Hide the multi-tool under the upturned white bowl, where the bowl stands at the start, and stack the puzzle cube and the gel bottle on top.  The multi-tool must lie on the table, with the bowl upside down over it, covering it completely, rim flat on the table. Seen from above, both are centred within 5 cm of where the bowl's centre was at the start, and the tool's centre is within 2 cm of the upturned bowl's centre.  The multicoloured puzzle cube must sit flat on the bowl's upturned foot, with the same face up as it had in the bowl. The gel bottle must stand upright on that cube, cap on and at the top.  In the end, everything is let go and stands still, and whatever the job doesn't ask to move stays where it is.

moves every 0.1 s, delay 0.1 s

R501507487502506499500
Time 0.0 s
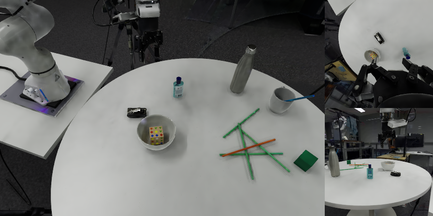C550 R489641426501595468558526577087e378532448

R503514474504511498500
R504520464506515498500
R507524458507518497500
R508526458508519496500
R510524461508519496500
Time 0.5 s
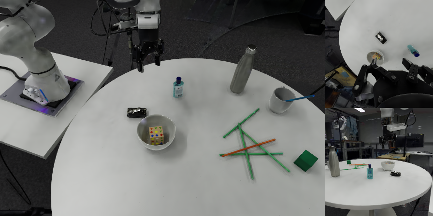C550 R488647414498596472570521568087e382532444

R511523462508519496500
R513522461508519496500
R514521462508519496500
R514522460508519496500
R514523459508520496500
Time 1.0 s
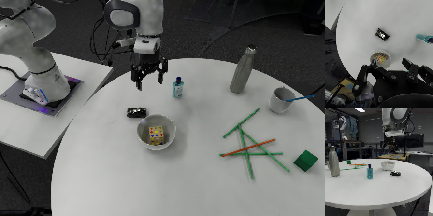C550 R489656399496598482584513552087e390534437

R514522460508519496500
R514523460508519495500
R515522460508519495500
R514521463507518496500
R513516471505514497500
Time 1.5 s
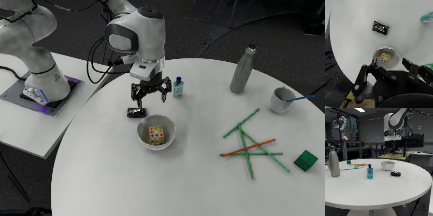C550 R491664384497600492594506533087e398537428

R513515477505512497500
R512514483504511497500
R511513485504510497500
R510512486503509497500
R509510488503508498500
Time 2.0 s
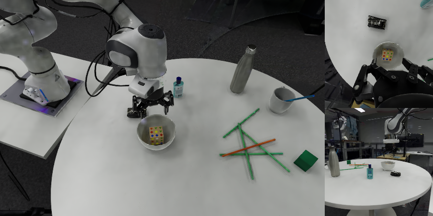C550 R492670378498600496598503522087e402540422

R508508489503507498500
R508507490502507498500
R508507489502507498500
R508507490502506498500
R508505491502505498500
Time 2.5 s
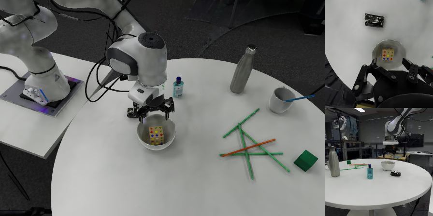C550 R493673376498600499599502516087e404542420

R507503493501504498500
R507501494501503498500
R506500496501503498500
R506499496500503498500
R506499496500502498500
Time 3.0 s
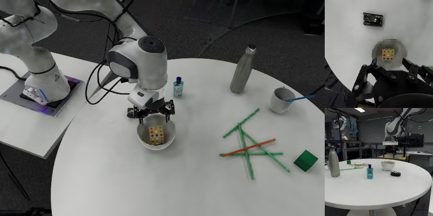C550 R493674375499600500599501514087e405543419

R505500496
R503500498
R502501499
hold
hold
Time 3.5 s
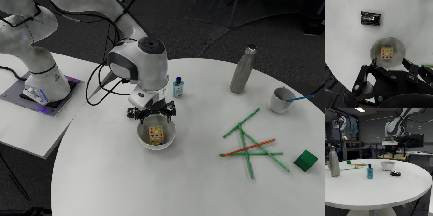C550 R494674373500600500599500512087e406543418

hold
hold
hold
R500514500500500500488
R501529500500500500488
R500528500500500500490
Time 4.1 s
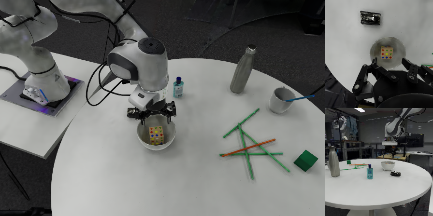C550 R495675373501600500599499512076e407544417

R499537499
R499540497
R499536496
R498531496
R499519496498498501500
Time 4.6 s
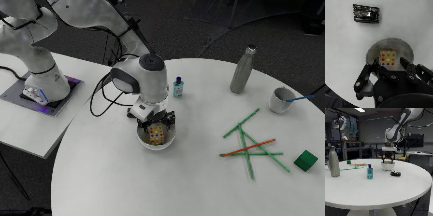C550 R495689374501600502599499511075e412549413

R500508496498498501500
R500501496498498501500
R500498496498498501500
R499499496498498502500
R498499497498498502500
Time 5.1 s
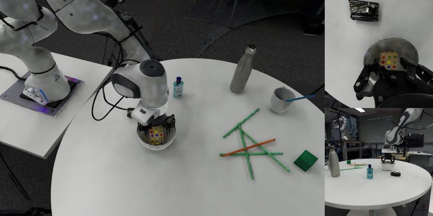C550 R496691374502600502599498512075e414551411

R497500498498498502460
R497500499499499502460
R498500500499500501460
R498500500500500501460
R498500501500500501460
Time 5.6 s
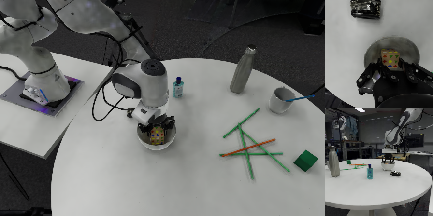C550 R495691373501600500599500513054e414551412

R498500501500500501460
R499500501500500501460
hold
hold
hold
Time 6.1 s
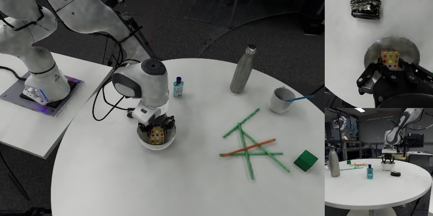C550 R495691373500600500599500513054e414550412

hold
R499482500
R499465500
R500448500
R500436501
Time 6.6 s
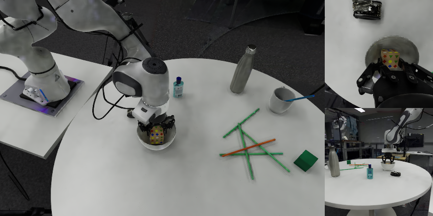C550 R495687372498600499599502513053e412549413

R500448504
R499466505
R498484506502500498490
R498496505503500498490
R498500505503500498490
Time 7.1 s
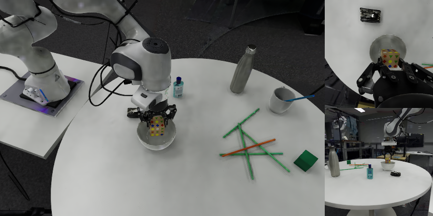C550 R495674372498600498599502513053e407544417

R498499505503500498490
R499498503502499498490
R499498502
R500497501
R500497501
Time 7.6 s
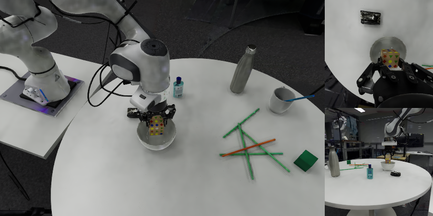C550 R495674373499600501599501513053e407544417

R500498500
hold
hold
hold
R502501499
